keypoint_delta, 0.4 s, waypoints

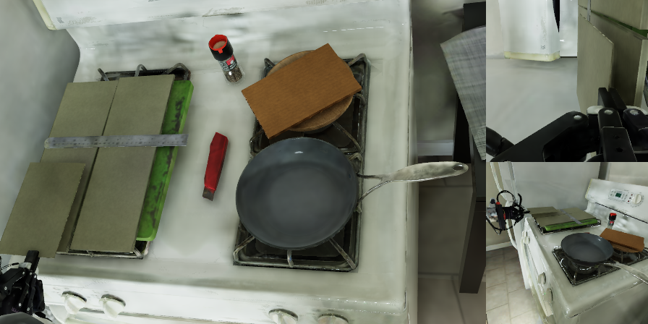R -633 814 341, 13 5 99, -2 100 -5, 2. Camera 901, -24 84 49, 96 28 0

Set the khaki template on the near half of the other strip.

R496504507499506499500497499
